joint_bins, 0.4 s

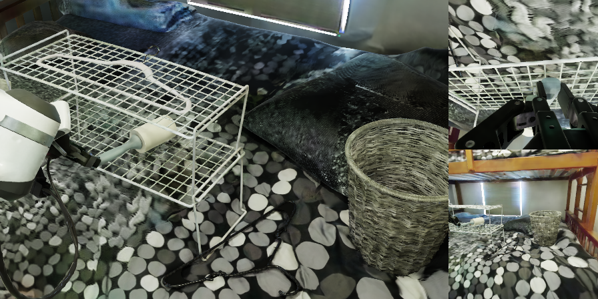R joints 21 -11 35 -149 -74 167 96, 287 438 236, 55 29 -78, -49 87 -1, 21. Camera 263 -499 968, 27 74 -62, 94 -34 0

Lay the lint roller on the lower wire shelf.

124 151 126 146 101 129 134 1
